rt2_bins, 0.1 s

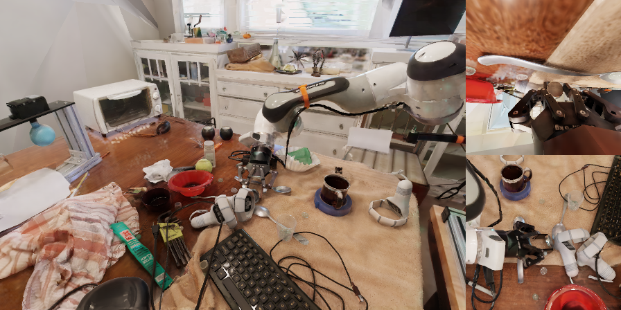R 618 29 20, -24 81 -53, -96 -28 0, 42. Camera 381 537 512, 45 -73 -52, -85 -52 -1

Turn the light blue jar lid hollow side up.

0 128 128 128 128 128 129 234
